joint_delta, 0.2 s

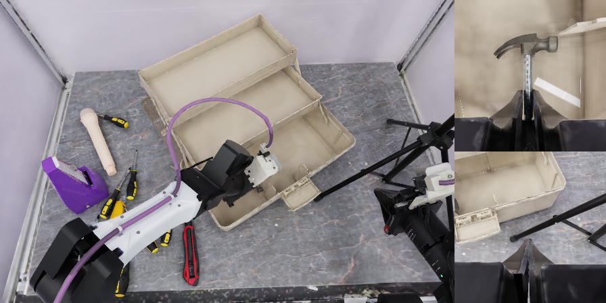R joints 0 28 40 -31 -12 -4, 229 -264 246, 92 22 -31, 24 -97 0, 0. L joints -43 103 68 -18 7 22, 313 4 73, 34 -50 -79, -90 -43 -12, 9. Camera 28 37 842, 45 0 -89, -3 -100 -1

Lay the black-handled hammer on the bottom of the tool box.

L501518452663525488491
